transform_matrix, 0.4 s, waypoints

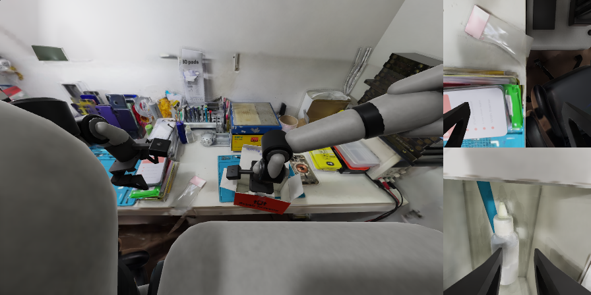R 339 -63 69, 17 -1 -99, 98 -12 17, 30. L 313 272 183, -1 -24 -97, -100 0 1, 89. Base. Camera 65 62 549, 70 0 -72, 1 -100 0
right matrix: 0.123 0.978 0.171 0.339 0.992 -0.124 -0.009 -0.063 0.013 0.171 -0.985 0.069; gripper: 0.030
left matrix: 0.002 -1.000 -0.006 0.313 -0.970 0.000 -0.244 0.272 0.244 0.007 -0.970 0.183; gripper: 0.089
base: 0.000 0.000 0.000

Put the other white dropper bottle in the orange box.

right matrix: 0.125 0.980 0.155 0.335 0.992 -0.125 -0.006 -0.061 0.014 0.155 -0.988 0.070
left matrix: 0.003 -1.000 -0.006 0.313 -0.970 -0.002 -0.243 0.272 0.243 0.007 -0.970 0.183
